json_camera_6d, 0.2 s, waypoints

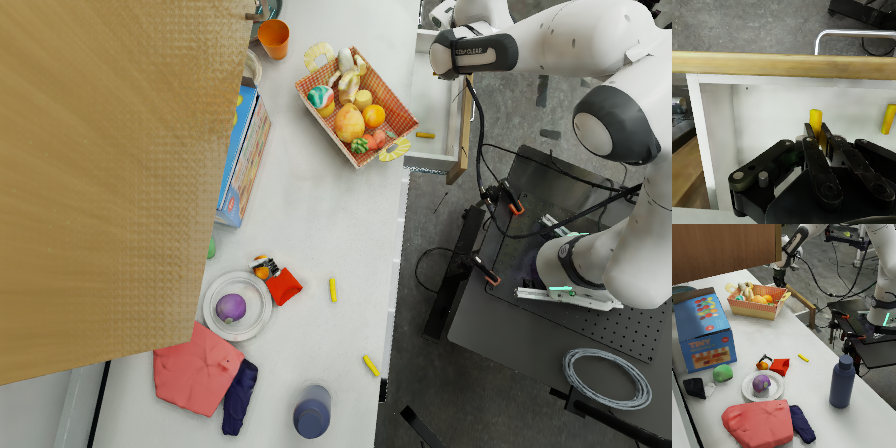R 299 -421 1154, 0 17 99, -9 98 -17, 12. Camera 995, 0 -20 -98
{"arm": {"position": [0.299, -0.421, 1.154], "rotation": [0.996, 0.092, -0.017, -0.093, 0.981, -0.169], "gripper": 0.012}}

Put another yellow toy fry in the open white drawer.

{"arm": {"position": [0.288, -0.443, 1.203], "rotation": [0.992, 0.126, -0.024, -0.128, 0.972, -0.198], "gripper": 0.000}}
